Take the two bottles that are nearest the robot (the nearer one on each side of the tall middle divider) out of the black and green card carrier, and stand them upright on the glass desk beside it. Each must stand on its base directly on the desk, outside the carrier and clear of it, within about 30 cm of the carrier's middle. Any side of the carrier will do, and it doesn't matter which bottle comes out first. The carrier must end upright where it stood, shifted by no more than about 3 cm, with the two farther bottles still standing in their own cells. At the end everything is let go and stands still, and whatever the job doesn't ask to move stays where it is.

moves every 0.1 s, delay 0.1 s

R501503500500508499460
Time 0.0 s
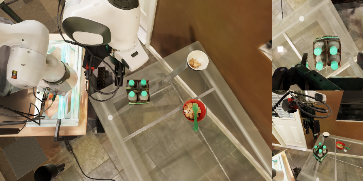C578 R485664303489598483506518598087e374574322

R502505500501515498460
R504509501501522497462
R506512501502525496472
R509515501502526495481
R510517501501527495490
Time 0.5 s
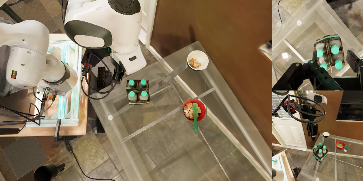C578 R486667303488598486528516595047e376574322

R510518501501527495500
R509518502501527496500
R509517502501527496500
R509517502501527495500
R510517501501527495500
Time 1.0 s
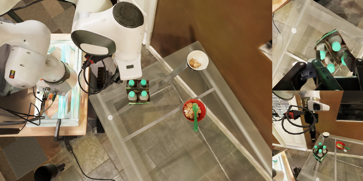C578 R489673304489599491558514581046e380572324

R509517501501528495500
R509517501501528495500
R509517501501528495500
R509517502501527495500
R509517502502527495500
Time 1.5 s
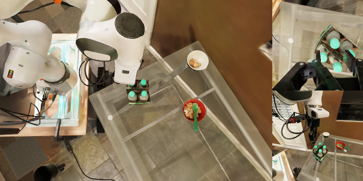C578 R491678304492600495580510560046e384572325

R509518501502527495500
R509517501501526496500
R507513500501520497500
R506511501501518497500
R506510501501517497500
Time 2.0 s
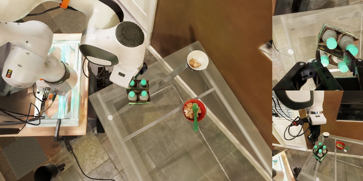C578 R494684304495600498594505533046e388571326

R506510501501517496500
R505509501500514497500
R505509500501516497500
R505509500501520496500
R504507500501517497500
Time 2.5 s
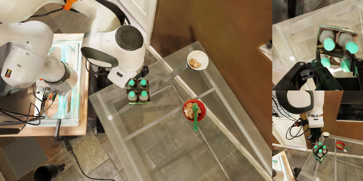C578 R495686304497600499599503517046e389571327

R503506500500512498500
R502503501500507498500
R502502501500504498500
R502502500501503498500
hold
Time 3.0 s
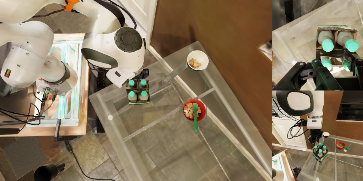C578 R496687304499600500600501506046e390571327

hold
hold
hold
hold
hold
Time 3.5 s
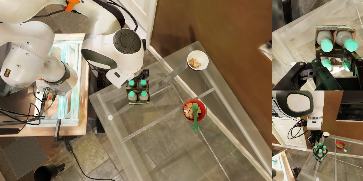C578 R496688304500600501600500504046e390571328

hold
R499506500
R498514499
R497522499
R498527499
R499528500
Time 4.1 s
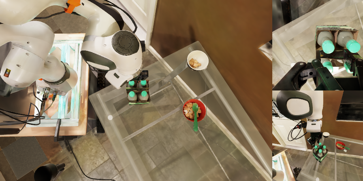C578 R495692304501600500600499504046e392570327

R500526500
R501523500
R502519500
R502515500
R502511500
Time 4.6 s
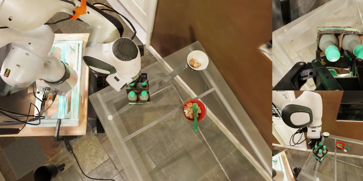C578 R495700304501600500600499504046e397570326

R502509500500499501460
R502508500500499501460
R501506500499499501460
R501504500499499501467
R500503500499500501475
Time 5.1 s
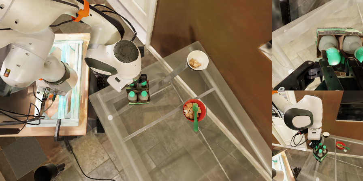C578 R495702304501600501600499504026e399569325

R500503499500500501475
R500495499500500501475
R500487499
R500471499
R500456499
R501436499
R500423499
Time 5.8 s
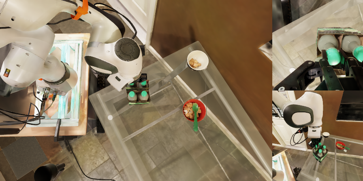C578 R496696304500600500600500504026e395570327

R499414499
R497410498
R496432498
R496456498
R496478498
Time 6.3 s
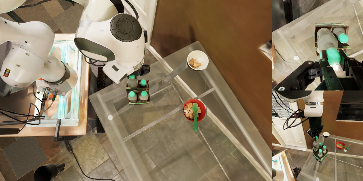C578 R497671304501600500600499503026e383572331

R496489498
R497491498
R497491498
R498491498
R500492499
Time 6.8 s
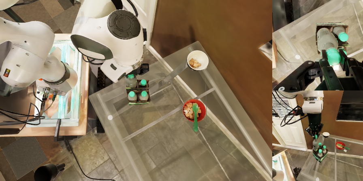C578 R496670304500600500600500502026e382573331

R500495500
R500497501
hold
hold
hold
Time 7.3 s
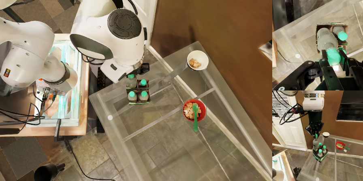C578 R496668304500600501600500504026e381573331

hold
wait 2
R489501502
R479501504
R465501506
R454501507
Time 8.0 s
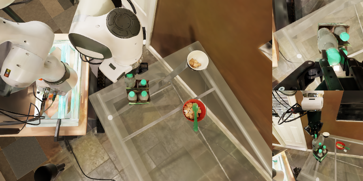C578 R492668305498600501600502504026e378574332

R459501506
R458502496
R458503487
R462504482
R467516479
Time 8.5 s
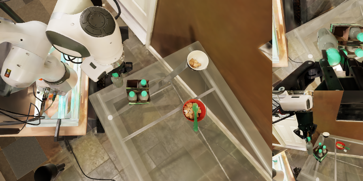C578 R479668304498600501600502504026e366580335

R473528479
R479532481
R488540485
R496545489498500498490
R499545491498500498490
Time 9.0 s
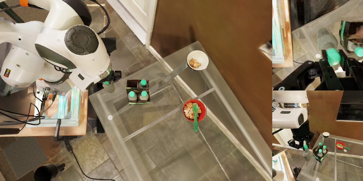C578 R470676299498600502600502504026e360584336

R501546493
R502544493
R503540494
R503535495
R503525496
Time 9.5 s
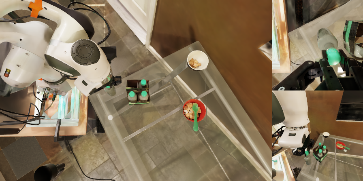C578 R470692298499600501600501504026e364581335

R503521496
R504518496
R503518496
R503517497
R502517497
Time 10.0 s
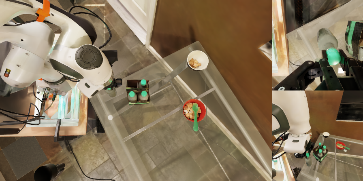C578 R470697298499600501600501504026e369578333

R502516497
R502516497
R502514497
R502511497
R502508497
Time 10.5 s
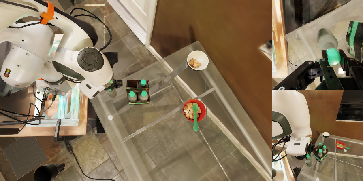C578 R470700298499600501600501504026e372577332

R503506497
R503506497
R501505498
R500504498
R500502499
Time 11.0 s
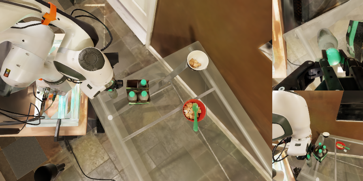C578 R470702297499600500600501505026e373576332

hold
hold
hold
hold
R500498501500500500531
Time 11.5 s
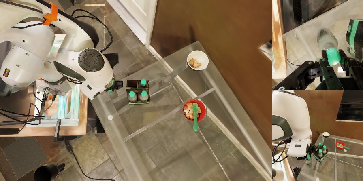C578 R470702297500600500600500504026e374576333

R500497500500500500531
R500494500500500500531
R500492500500500500522
R500482500500500500512
R499473501
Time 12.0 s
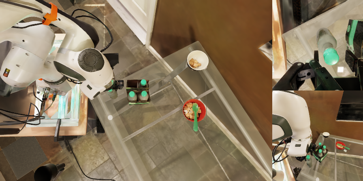C578 R471702297500600500600500504055e373576333

R499460501
R499451500
R512457496500499500490
R525467493500499501490
R527480492501499502494
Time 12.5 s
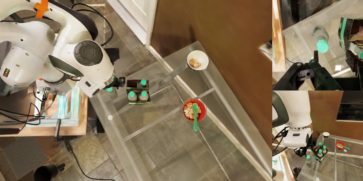C578 R474689296503600499600497505049e368579335

R531494490501500504500
R533503489502500505500
R533508489501500505500
R531509490501500504500
R523508492500500504500
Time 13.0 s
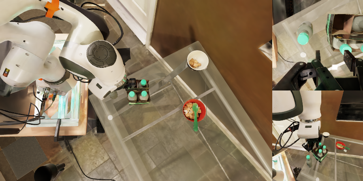C578 R485686294503600500600497505047e378574332

R520506492500500503500
R517505493
R515503493
R513503493
R512503494
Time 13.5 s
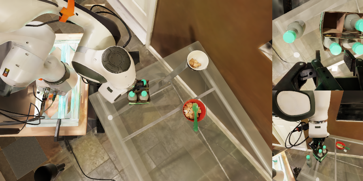C578 R492688292502600501600498505047e388571328

R511503494
R511503494
R510503494
R507502494
R504502495
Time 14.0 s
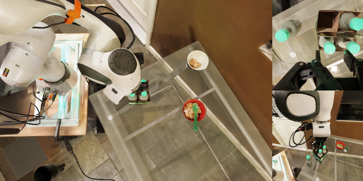C578 R496689292502600501600498506047e392570326

R502501495
R501500496
R501500496
R501500496
R500500496
R499501497
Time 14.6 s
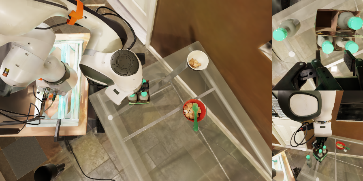C578 R497689291501600501600498506047e394570325

R499501498
hold
hold
hold
R498499501
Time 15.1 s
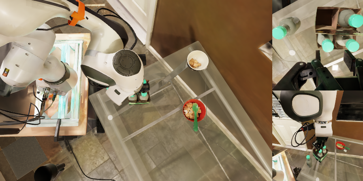C578 R497689290501600500600499505047e394570325

R498499501
R498499501
hold
hold
hold
R500509500
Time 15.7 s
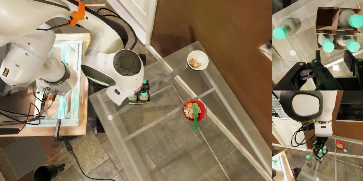C578 R496689290500600500600500505047e395570325

R500519500
R500527500
R500533500
R501533499
R501530499
R501523499
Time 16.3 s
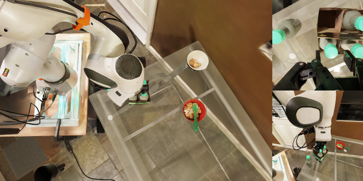C578 R496697291499600501600501505047e400569323

R501518499
R501514498499500498460
R501512498499500498460
R501510498499500498460
R501508498499500498466
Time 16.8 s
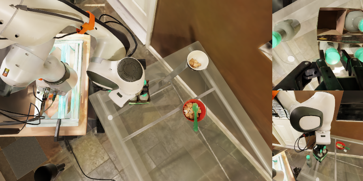C578 R496701291498600501600502505026e403569321

R500507499499500498475
R500507499499500498475
R500499499499500498475
R500490498
R500475499
R500459499
R499440499
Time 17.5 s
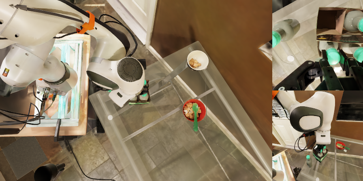C578 R496699291498600501600502505026e400569323

R499427499
R498418499
R498414499
R497437500
R497461499
